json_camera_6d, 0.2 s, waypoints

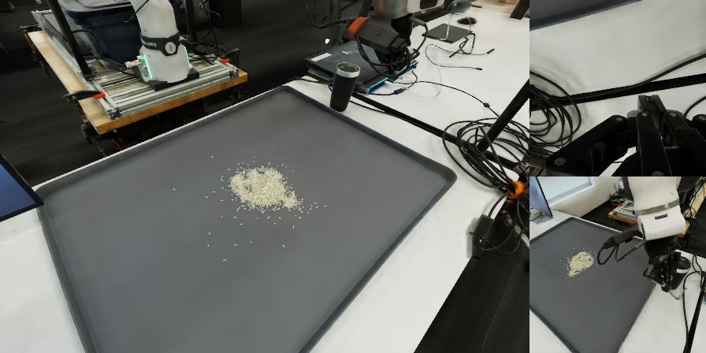R 347 -274 696, 34 56 75, -45 -60 66, 8. Camera 454, 3 -70 -72
{"arm": {"position": [0.347, -0.274, 0.696], "rotation": [-0.823, 0.566, -0.045, -0.452, -0.605, 0.655], "gripper": 0.008}}

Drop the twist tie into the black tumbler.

{"arm": {"position": [0.328, -0.307, 0.685], "rotation": [-0.907, 0.387, -0.167, -0.372, -0.547, 0.750], "gripper": 0.000}}
